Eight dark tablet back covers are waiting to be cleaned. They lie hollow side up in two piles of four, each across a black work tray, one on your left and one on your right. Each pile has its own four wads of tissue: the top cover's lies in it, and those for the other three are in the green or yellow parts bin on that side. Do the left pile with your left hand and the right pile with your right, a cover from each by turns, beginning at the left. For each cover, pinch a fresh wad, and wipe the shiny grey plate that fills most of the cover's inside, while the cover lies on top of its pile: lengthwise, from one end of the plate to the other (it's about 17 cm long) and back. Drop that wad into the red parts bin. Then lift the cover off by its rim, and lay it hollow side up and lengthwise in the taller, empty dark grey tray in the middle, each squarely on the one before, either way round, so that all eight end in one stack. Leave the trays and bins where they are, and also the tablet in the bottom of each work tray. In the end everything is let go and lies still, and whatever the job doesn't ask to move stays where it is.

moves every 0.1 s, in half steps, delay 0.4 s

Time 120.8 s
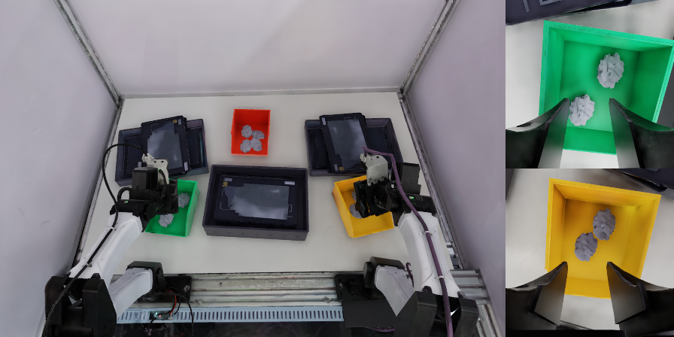C559 R578717348479579557594500535051 L429721354500578562600500500051

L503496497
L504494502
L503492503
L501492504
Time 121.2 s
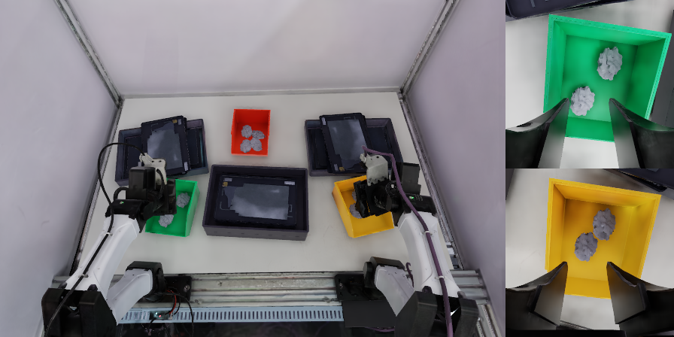C559 R578717348479579557594500535051 L429721351500581559600500500051

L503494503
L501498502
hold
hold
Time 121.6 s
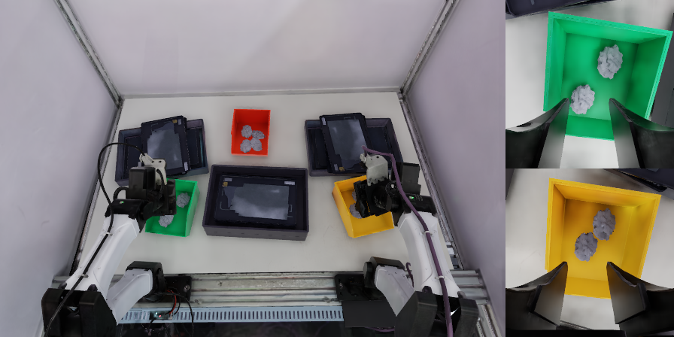C559 R578717348479579557594500535051 L429720351500581559600500500051

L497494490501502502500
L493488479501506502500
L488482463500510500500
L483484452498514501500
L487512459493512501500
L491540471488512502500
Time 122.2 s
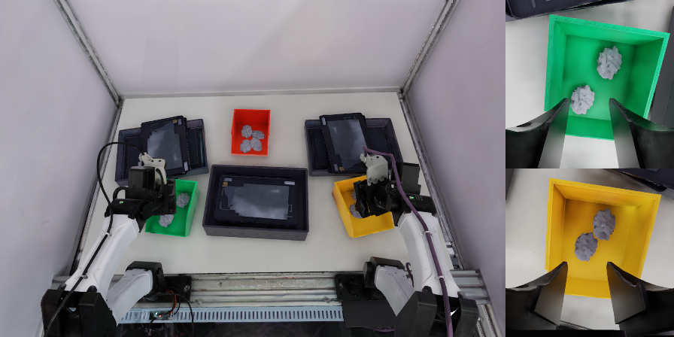C559 R578717348479579557594500535051 L429719351500580560600500500051

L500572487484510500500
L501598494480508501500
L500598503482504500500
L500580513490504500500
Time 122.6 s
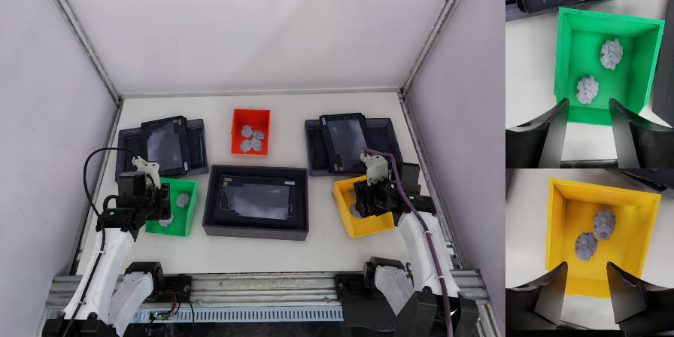C559 R578717347479580557594500535051 L427715347502577564600501496051

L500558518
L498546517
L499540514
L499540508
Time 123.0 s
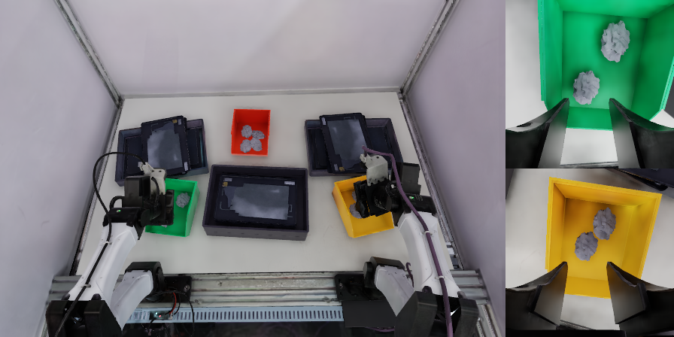C559 R578717347479580557594500535051 L427729345503585553600500494051

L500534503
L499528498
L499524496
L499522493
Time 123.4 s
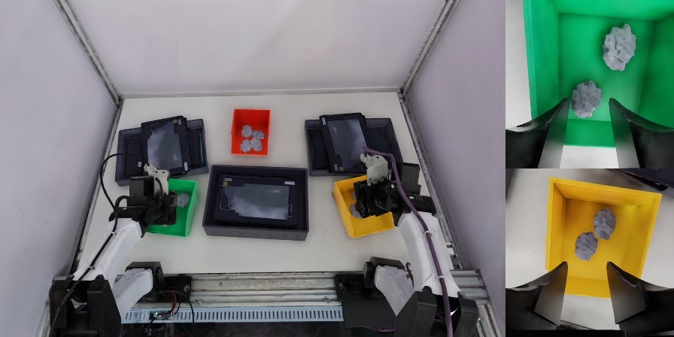C559 R578717347479580557594500535051 L427732348503584555600501494052

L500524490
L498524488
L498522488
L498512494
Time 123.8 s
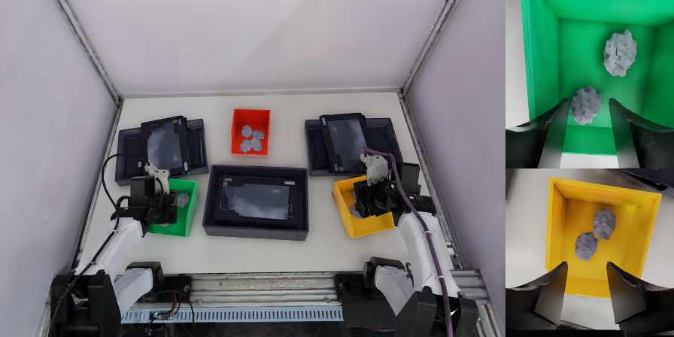C559 R578717347479580557594500535051 L427732349503583556600501494052

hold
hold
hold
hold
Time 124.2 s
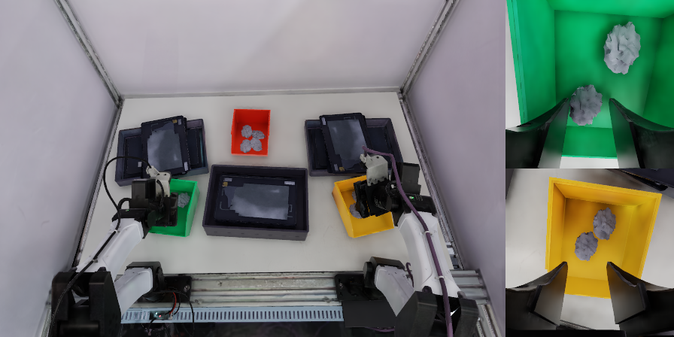C559 R578717347479580557594500535051 L427735347504584554600501493052

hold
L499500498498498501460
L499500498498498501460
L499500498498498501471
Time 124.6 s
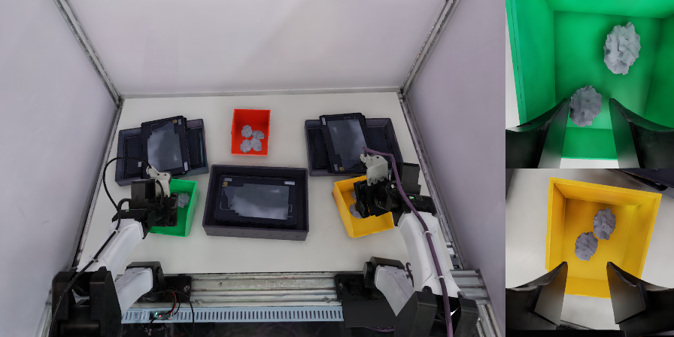C559 R578717347479580557594500535051 L427735348504584555600500492052

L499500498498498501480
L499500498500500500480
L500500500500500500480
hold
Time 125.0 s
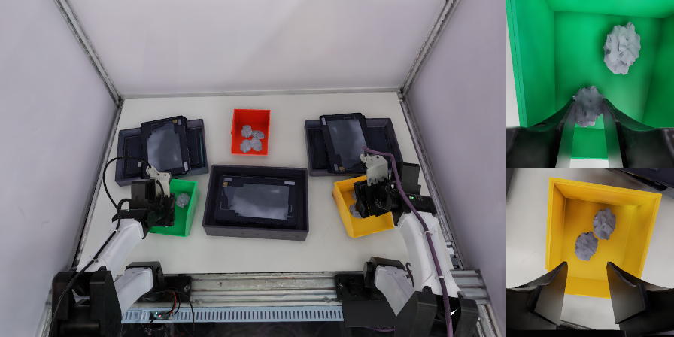C559 R578717347479580557594500535051 L427735348504584555600500492033

hold
L500484500
L500468500
L502436496
L500404497
L504380515512506495490
L507380521516512494490
L522384555531532490490
L535382590548552486490
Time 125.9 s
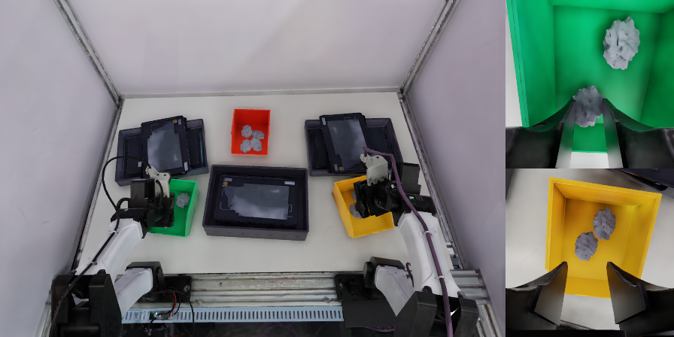C559 R578717347479580557594500535051 L427730347504584554600500492033

L536374626565572485490
L534362654581584485490
L514380665581588485490
L500398666578590485490
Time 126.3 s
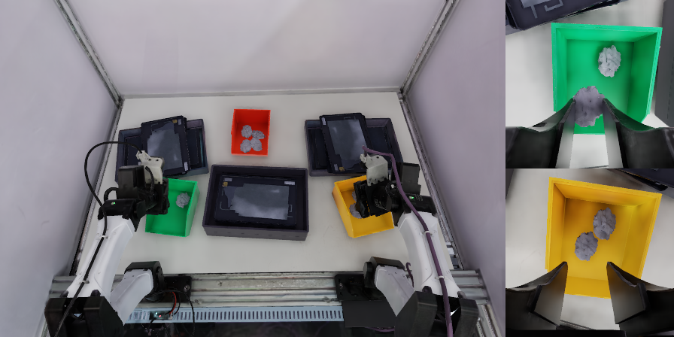C559 R578717347479580557594500535051 L428714354511577563599499485033

L490440654565582485490
L484472638554574484490
L493500602547558487490
L497514572539546491490
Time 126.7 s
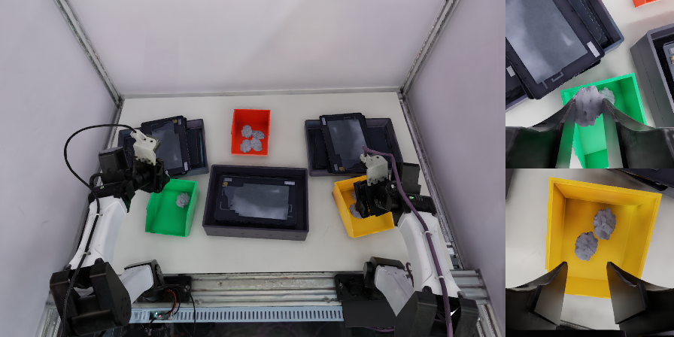C559 R578717347479580557594500535051 L427705374539557573589496455033

L507520533533532493490
L510520515529522497490
L512522498520516496490
L516536482512512495490
